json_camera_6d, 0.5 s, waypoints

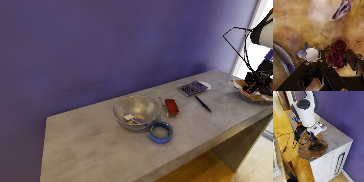R 630 -9 761, -25 79 55, -97 -23 -11, 42. Camera 443, -3 -85 -53
{"arm": {"position": [0.630, -0.009, 0.761], "rotation": [-0.037, 0.563, -0.826, -0.967, -0.228, -0.113], "gripper": 0.042}}

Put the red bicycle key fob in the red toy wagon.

{"arm": {"position": [0.630, -0.009, 0.761], "rotation": [-0.039, 0.564, -0.825, -0.968, -0.226, -0.110], "gripper": 0.018}}
